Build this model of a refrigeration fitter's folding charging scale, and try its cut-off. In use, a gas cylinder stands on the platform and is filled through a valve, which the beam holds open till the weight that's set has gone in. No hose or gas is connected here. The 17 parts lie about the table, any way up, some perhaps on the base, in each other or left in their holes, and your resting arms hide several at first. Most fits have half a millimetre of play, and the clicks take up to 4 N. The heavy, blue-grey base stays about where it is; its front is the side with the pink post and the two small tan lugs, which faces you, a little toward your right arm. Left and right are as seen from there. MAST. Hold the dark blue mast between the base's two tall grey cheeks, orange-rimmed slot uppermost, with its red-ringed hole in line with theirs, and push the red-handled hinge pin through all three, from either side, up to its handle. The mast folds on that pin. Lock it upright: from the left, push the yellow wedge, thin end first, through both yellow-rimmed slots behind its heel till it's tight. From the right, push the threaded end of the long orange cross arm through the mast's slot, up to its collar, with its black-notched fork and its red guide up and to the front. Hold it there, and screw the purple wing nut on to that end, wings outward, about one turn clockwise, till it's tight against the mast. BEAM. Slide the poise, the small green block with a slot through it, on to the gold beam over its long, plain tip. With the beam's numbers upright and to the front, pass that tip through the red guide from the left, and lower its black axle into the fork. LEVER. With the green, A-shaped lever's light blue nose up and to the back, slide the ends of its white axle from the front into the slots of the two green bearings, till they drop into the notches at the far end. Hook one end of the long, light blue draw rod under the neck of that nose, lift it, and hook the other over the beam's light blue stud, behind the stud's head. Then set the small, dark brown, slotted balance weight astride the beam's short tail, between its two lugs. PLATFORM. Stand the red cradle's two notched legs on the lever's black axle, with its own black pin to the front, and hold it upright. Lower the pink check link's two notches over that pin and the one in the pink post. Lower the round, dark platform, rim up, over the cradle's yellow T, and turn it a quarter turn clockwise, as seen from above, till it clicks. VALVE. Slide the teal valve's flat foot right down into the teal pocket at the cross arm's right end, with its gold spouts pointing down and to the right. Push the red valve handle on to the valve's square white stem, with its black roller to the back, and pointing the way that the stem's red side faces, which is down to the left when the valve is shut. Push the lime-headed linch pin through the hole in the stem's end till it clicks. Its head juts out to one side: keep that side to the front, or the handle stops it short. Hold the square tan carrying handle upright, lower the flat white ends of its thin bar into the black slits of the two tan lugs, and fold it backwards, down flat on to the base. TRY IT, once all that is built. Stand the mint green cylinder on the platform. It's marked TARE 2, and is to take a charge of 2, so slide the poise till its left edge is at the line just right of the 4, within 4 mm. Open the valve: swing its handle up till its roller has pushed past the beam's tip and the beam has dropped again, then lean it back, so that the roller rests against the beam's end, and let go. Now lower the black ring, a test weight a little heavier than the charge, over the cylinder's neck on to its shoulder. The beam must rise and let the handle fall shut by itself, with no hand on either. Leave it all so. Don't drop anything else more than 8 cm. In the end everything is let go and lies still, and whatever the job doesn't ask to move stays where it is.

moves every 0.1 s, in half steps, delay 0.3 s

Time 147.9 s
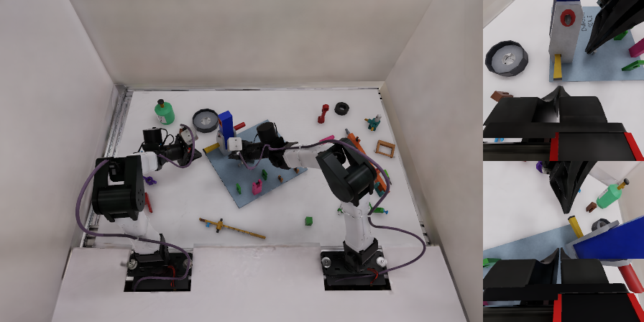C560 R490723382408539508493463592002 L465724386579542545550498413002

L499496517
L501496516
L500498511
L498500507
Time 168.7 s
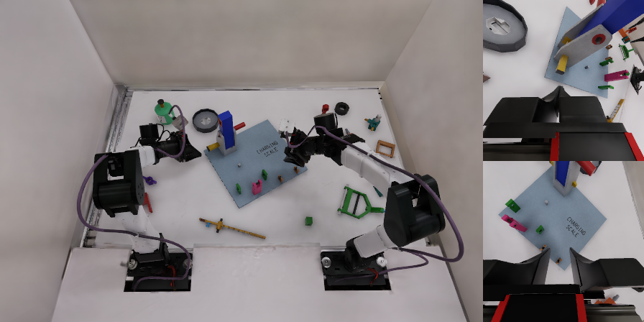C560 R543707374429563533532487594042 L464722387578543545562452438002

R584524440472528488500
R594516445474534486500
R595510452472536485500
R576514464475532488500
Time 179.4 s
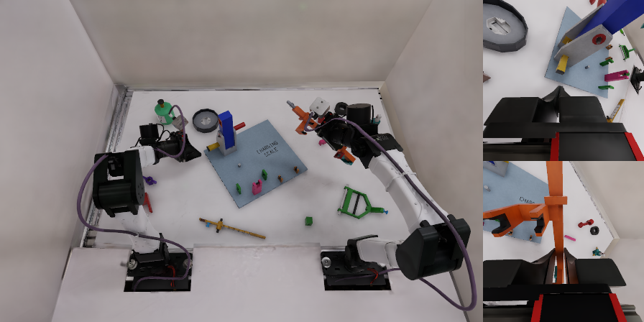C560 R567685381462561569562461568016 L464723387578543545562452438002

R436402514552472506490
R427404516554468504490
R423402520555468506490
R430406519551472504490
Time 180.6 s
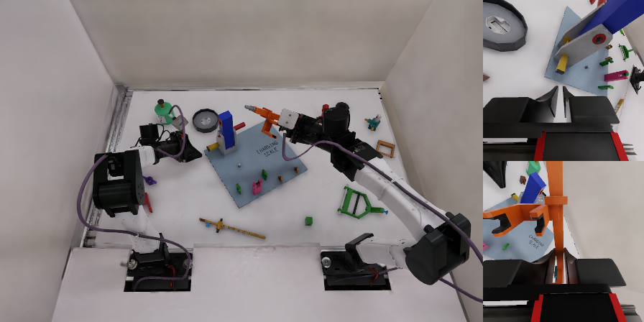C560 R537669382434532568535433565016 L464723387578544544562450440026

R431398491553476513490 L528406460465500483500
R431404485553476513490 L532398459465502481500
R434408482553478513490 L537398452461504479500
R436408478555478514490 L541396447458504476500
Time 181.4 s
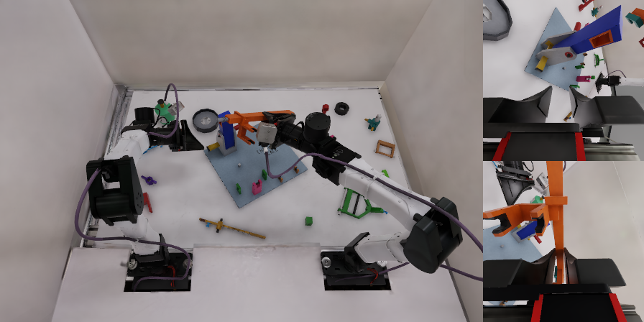C560 R516661379418512556522416550016 L467703382581547535558428461040

R443438463541480517490 L538398453465504478500
R449444463536482515490 L540398446460504478500
R461444468531486515490 L537406449462504478500
R477442478528490515490 L537400449460504478500
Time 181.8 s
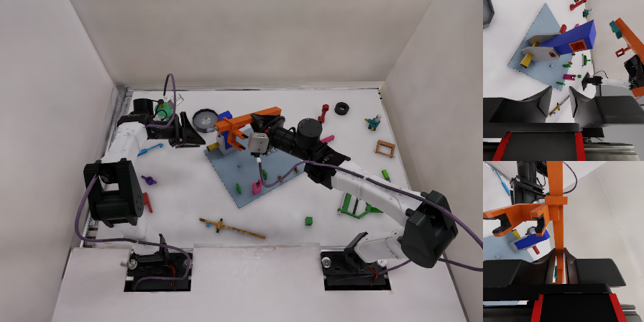C560 R506660375413504548519411542016 L471691379584546529553419474040

R492440488525494515490 L538400447455504476500
R502438496522498515490 L534414451460504478500
R502440496521498513490 L535414453458504476500
R503442497518498513490 L535418453453502476500
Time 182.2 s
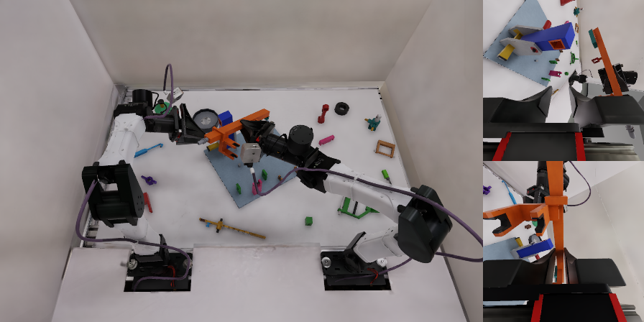C560 R501660371410501543518410539016 L473681376587544523548413486040

R503444497518498513490 L534424457457502478500
R503446497517498512490 L535416459455502476500
R503454497515500510490 L534420457455502476500
R504464499510500507490 L528428463460502478500
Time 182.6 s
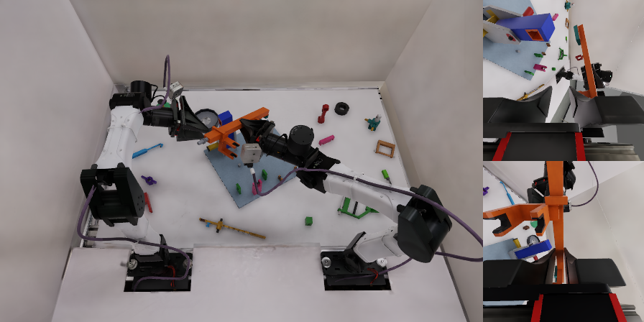C560 R501659371410499543519409537016 L476669373590541518541409499040

R504472499505502506490 L528436463462504478500
R506480500 L527444464464504479500
R504484499 L526448467467504482500
R506486500 L524452470471504484500
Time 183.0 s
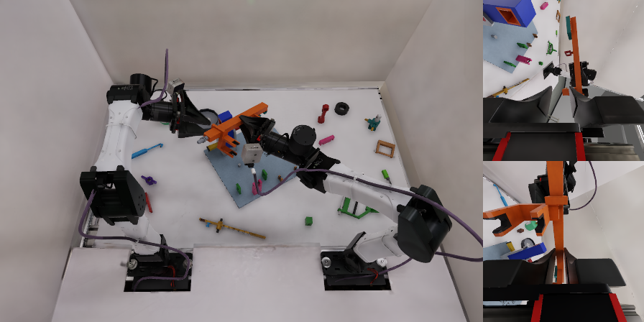C560 R501655371409493542522408532016 L479658370592536514535407514040

R504486499 L519460474476504484500
R504486499 L518466478481504485500
R501490499 L518470478485504487500
L518468478489506488500
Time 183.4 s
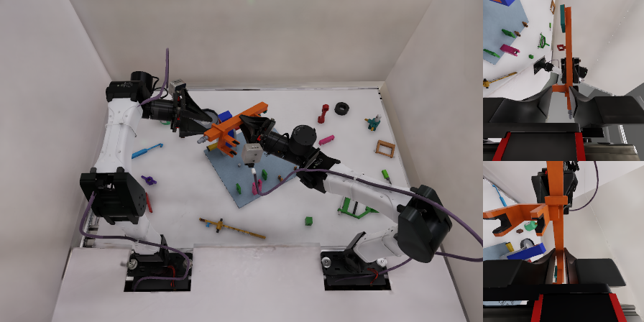C560 R501654371409493542522408532016 L482653367594533510530408525040

R500506503 L518464478492506488500
R500510503 L519462477493506487500
R500510503 L516466479495506489500
R500510503 L513472479495506489500
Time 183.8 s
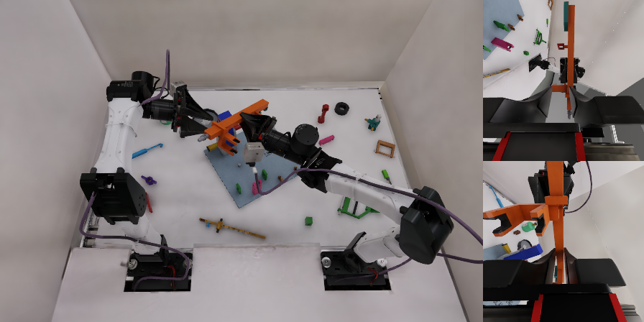C560 R501651370410490542524408530016 L483651366595532509528409530040

R500510503 L512474481499506490500
R500510503 L510476482497506491500
R499510501 L510478482497506491500
R499510501 L510478482497506491500
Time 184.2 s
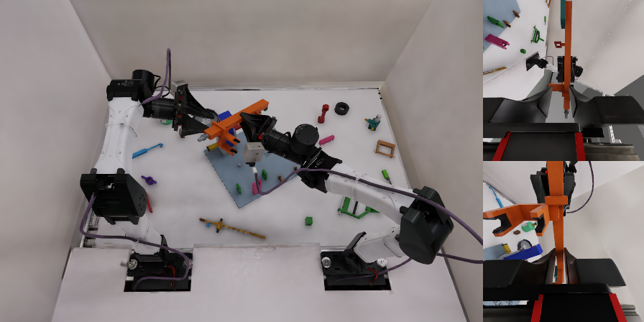C560 R501651371410490542524408530016 L483649366595530508526409532040

R499508501 L509484483499504493500
R499508501 L505490487
R499506501 L503492492
R499506501 L500496494
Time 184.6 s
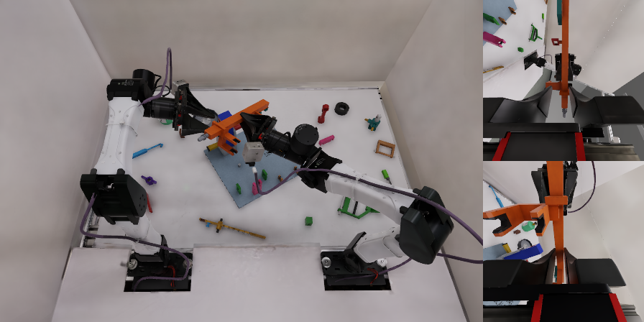C560 R501652371410491542524408530016 L484648365596528506525409532040

R499506501 L500498494
R499504501
R499504501 L500504500
R497504500 L500508503
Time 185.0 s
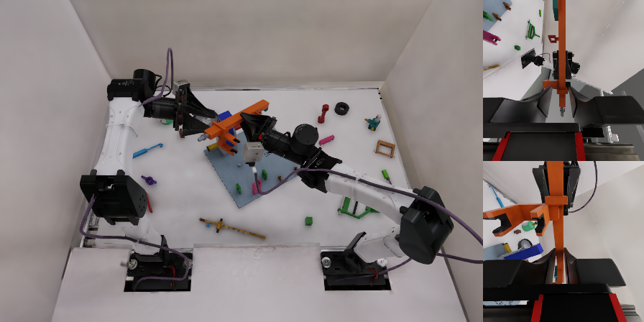C560 R501652371410491542523408530016 L485646363596527506523408532040

R497504500 L500506506
R497504500 L498506504
R499504501 L500502503
R499504501 L500502503
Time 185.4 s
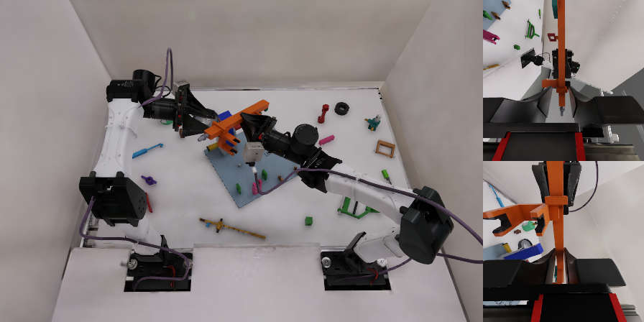C560 R501652371410491542523408530016 L485646363596526506523408532040

R500504500 L500504503
L500504503
hold
hold
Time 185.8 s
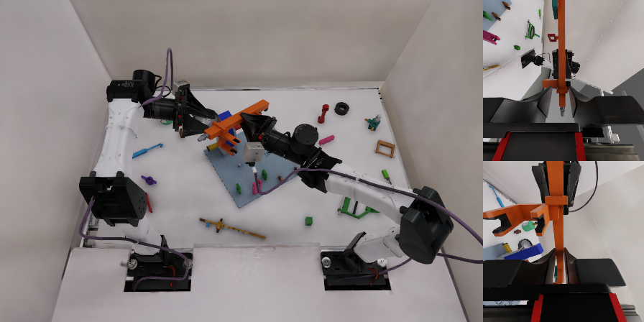C560 R501652371410491542523408531016 L485646363596526506523408532040

L512508510501498501500
L525514521503496503500
L533514518
L534506512506496503500
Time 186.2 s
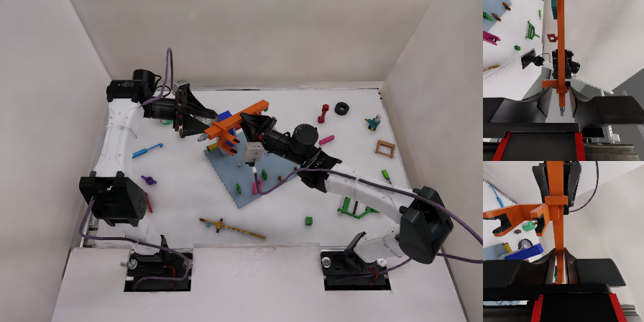C560 R501652371410491542523408531016 L485646363596526506523408532040

L528498509508496503500
L525498509508496503500
L524498511506496503500
L522500509506496503500
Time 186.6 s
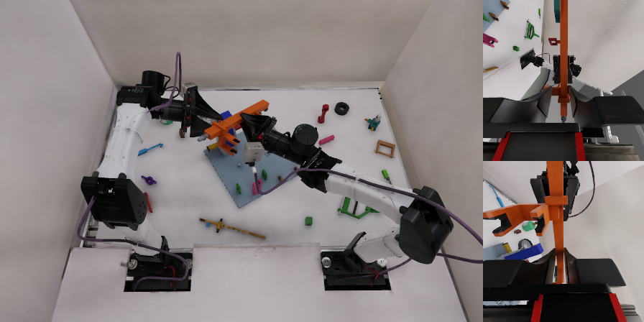C560 R501652371410491542523408531016 L490649364597526504523408533040

L515500510506494503500
L513498507506494503500
L513498507506494503500
L511498506504496504500
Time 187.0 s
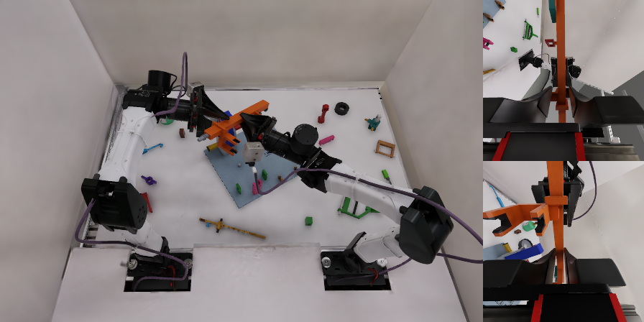C560 R501652371410491542523408531016 L494649364597525503523408532040

L511500503504496504500
L511502500501496504500
L507502502501496504500
L504502502503496503500
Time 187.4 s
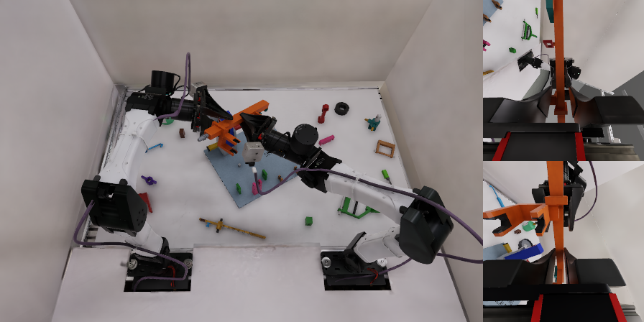C560 R501652371410491542523408531016 L496649364597525504523408532040

L500500506504496504500
L500500506504496504500
L500500506504496504500
L500500506504496504500
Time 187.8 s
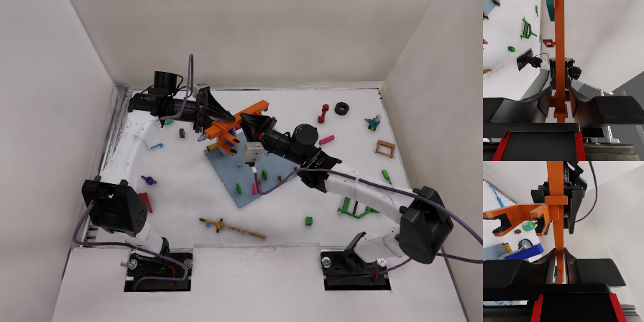C560 R501652371410491542523408531016 L497649364597525503523408533040

L498498504506496503500
L500496503504496502500
L499494501
L500496500
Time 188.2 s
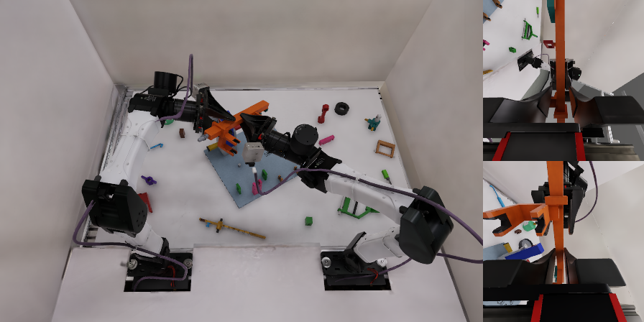C560 R501653371410492542523408531016 L497650364596526504523408533040

hold
hold
L500504500
L500506500
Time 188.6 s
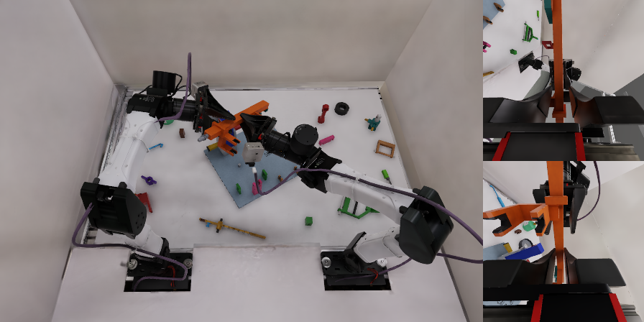C560 R501653371410492542523408531016 L497648364596526506523408531040

L500504500
hold
hold
L500500500500502500460
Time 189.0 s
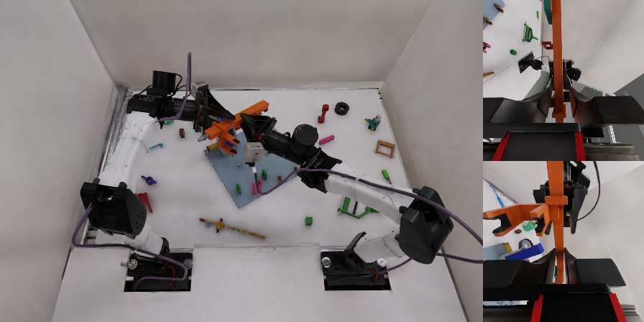C560 R501653371410492542523408531016 L497649364596526506523408531040

L500500500500502500460
L500500500500502500473
L500500500500502500485
L500500500500502500485
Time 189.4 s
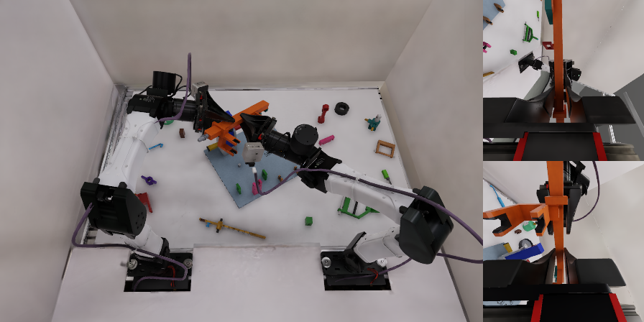C560 R501652371410491542523408531016 L497649364596526506523408531021

L500500500500502500484
hold
hold
hold
hold
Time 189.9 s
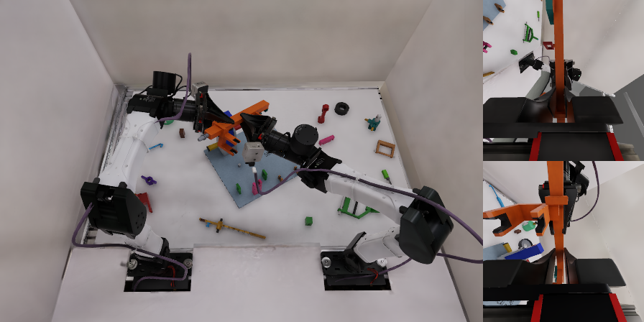C560 R501652371410491543523408531016 L497649364596527506524408531016

hold
hold
R500500500500500500514
R500500500500500500512
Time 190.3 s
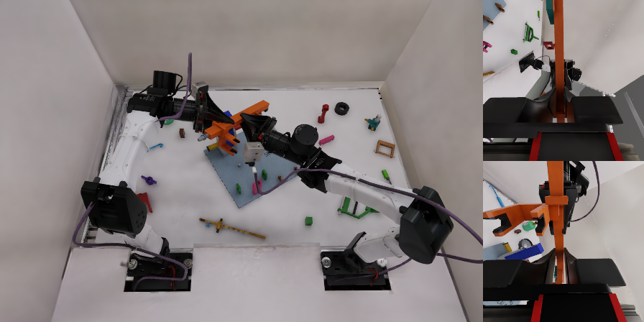C560 R501652371410491543523408531016 L497649364596527505524408531016

R500500500501500499511
L500496500
L501494499
L500494497
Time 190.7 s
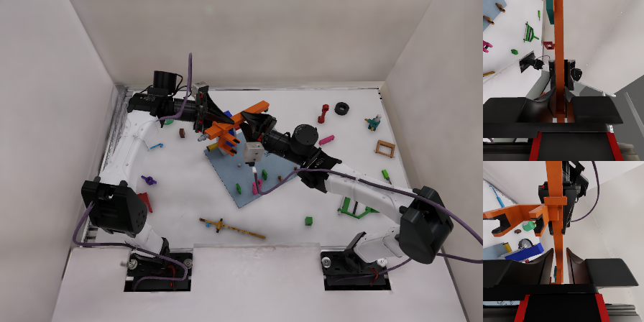C560 R501652371410491543523408531027 L497650364596527505524408531016

R509498497500500500500 L500494497
R519496493 L501494499
R527498485 L500494500
R533502480500498500500 L501494499
R527504485 L501494499
R523508489 L500494500
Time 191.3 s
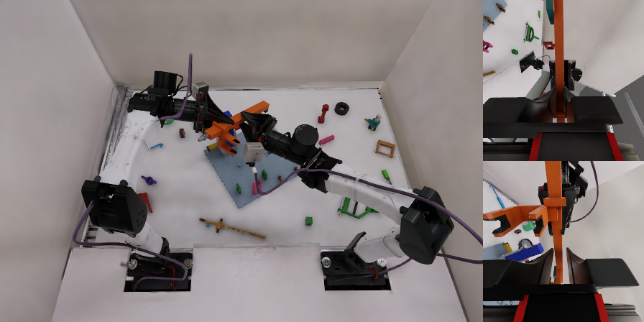C560 R502652370410491542524408531027 L497650364596527505524408531016

R520512492 L499496499
R523516492 L499496499
R523514492 L499496499
R521510494 L499496499
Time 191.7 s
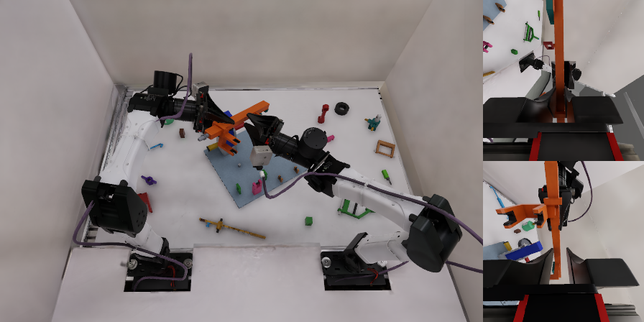C560 R506651368410490542524408530027 L497650364596527505524408532016

R520512492 L500496497
R517514495
R513514496
R507512499
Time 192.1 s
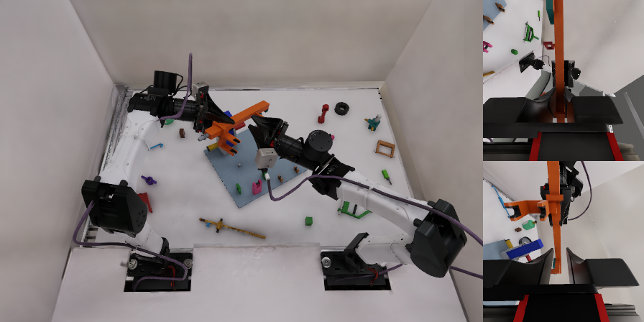C560 R509652367410489542524407529027 L497650364596527505524408532016

R506514500
R504514502494502497500
R504514502494502497500
R504512502
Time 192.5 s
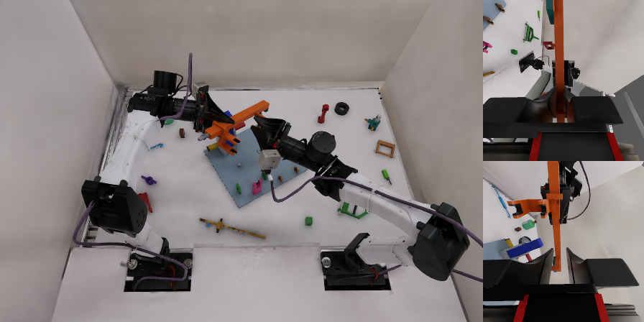C560 R510651366410489541524407529027 L497649364596527505524408531016

R503508500
R501506501
hold
hold
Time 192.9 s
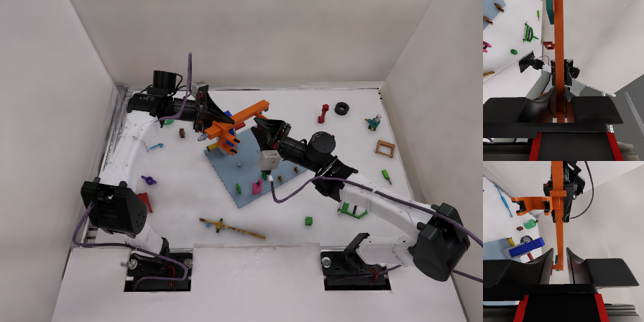C560 R510653366409491541523408530027 L497649364596527505524408531016

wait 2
R518500502486510502500
R534500501472520502500
R555490495460530504500
R568478488457534507500
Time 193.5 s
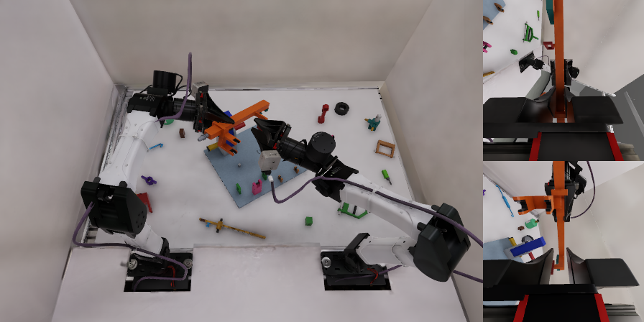C560 R510654366410492542523408532027 L497649364596527505524408531016

R578470481456538511500
R580468474456538514500
R557482482464528509500
R560490479467528509500
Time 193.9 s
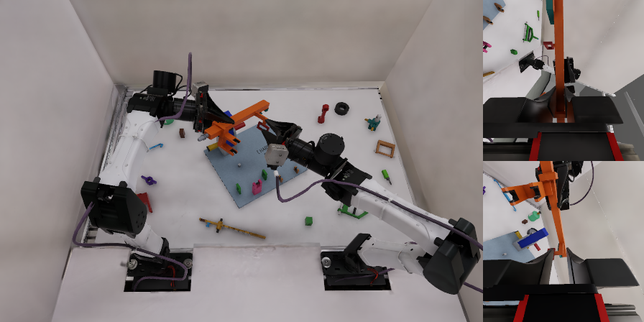C560 R521652364417498556532416544027 L497649364596527505524408531016

R564498478464528509500
R557500476470526509500
R566488468473526512500
R570488467474528513500
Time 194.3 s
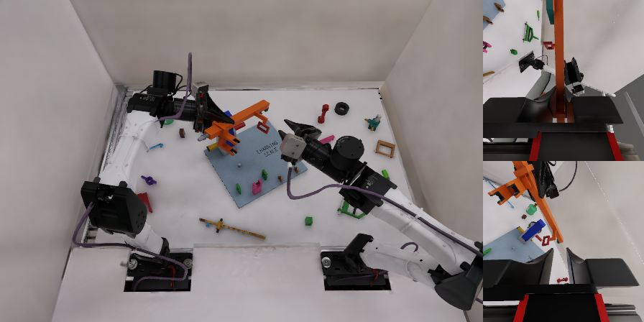C560 R530649361425503566542424550027 L497649364596527505524408531016

R567494469476528512500
R573498467476530512500
R577502465476530515500
R577506468477528513500
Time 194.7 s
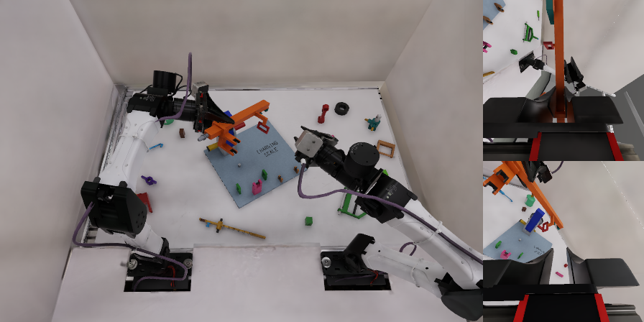C560 R541649356435508575553434553027 L497649364596527505524408531016

R582508470474532513500
R584510473473534515500
R570508484476530512500
R560520496470528509500
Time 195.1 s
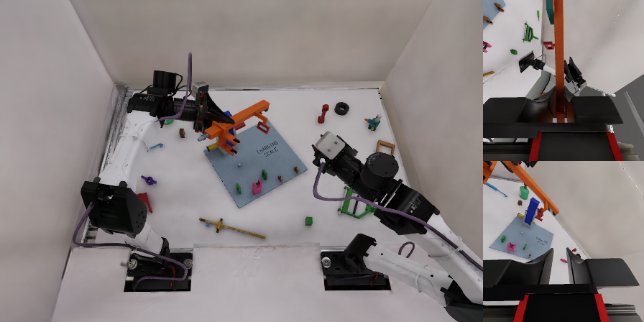C560 R552650350444512582564444552027 L497649364596527505524408531016

R547526506467524509500
R546526517464526509500
R540530522461526512500
R536534527460524513500
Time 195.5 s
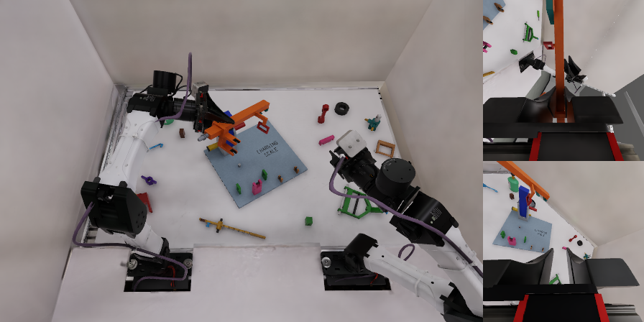C560 R564652347457520588576454547027 L497649364596527505524408531016

R535534528460524516500
R536536527463524519500
R536536527464526520500
R536538524467526523500
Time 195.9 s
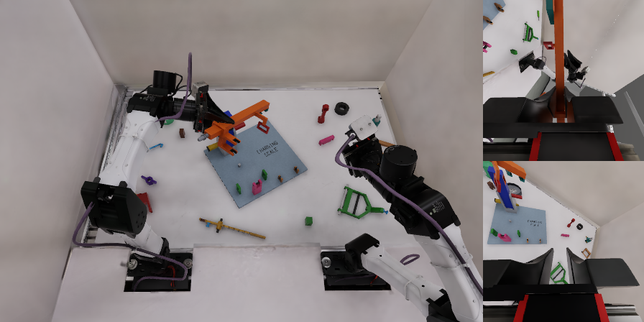C560 R575658351476536590587467537027 L497649364596527505524408531016

R538536522468526525500
R521520516480516519500
R519516512482514519500
R515510510485512519500
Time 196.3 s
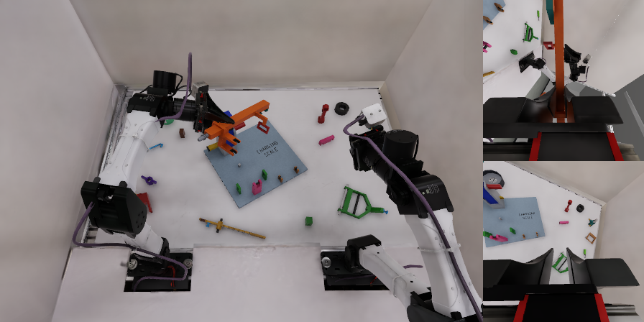C560 R582665354487549586594480526027 L497649364596527505524408531016

R521510511485514519500
R522504512488514517500
R515502510493508513500
R511496509495506510500
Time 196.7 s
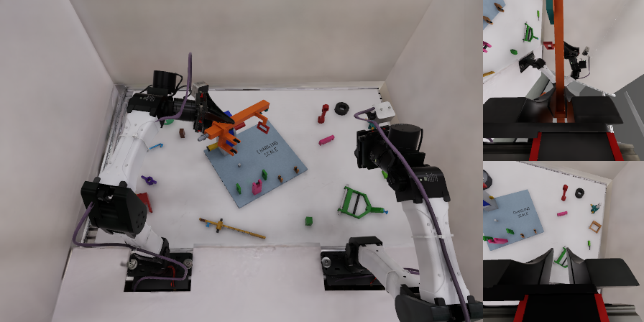C560 R588670356493558581598491515027 L497649364596527505524408531016

R508492509498504507500
R508490509498504507500
R510488510497504506500
R511490512497504506500
